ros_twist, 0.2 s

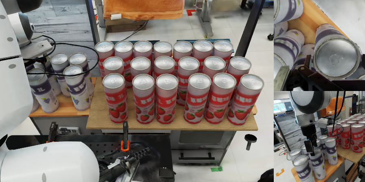R 562 272 216, -2 0 -100, -72 70 1, 88. Camera -131 -209 908, 66 6 -75, 5 -100 -4

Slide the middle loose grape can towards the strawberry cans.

twist: {linear: {x: -0.002, y: -0.001, z: -0.022}, angular: {x: 0.00, y: 0.00, z: 0.00}}
gripper: {position: 0.089}
